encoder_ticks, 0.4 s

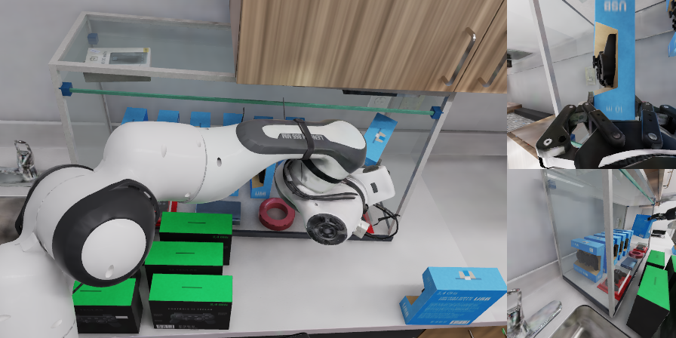R joints 4 28 -62 -105 131 146 -111, 527 -601 294, 79 -54 -28, 58 81 7, 56. Camera -122 -204 923, 69 -14 -71, -10 -99 10
2093,2367,1339,854,3534,3711,791,56

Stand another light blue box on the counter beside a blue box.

2207,2311,1277,802,3595,3923,764,16
